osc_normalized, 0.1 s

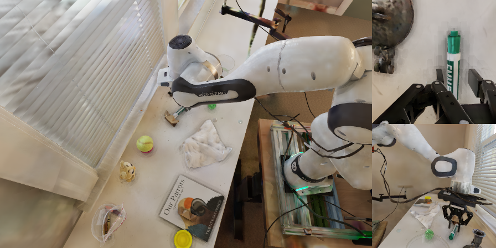R 530 -209 29, -2 1 -100, -74 67 2, 40. Camera 486 267 799, 3 -45 -89, -100 -8 1

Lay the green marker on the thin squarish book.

[0.002, 0.003, -0.010, 0.000, 0.000, 0.000, 0.09]
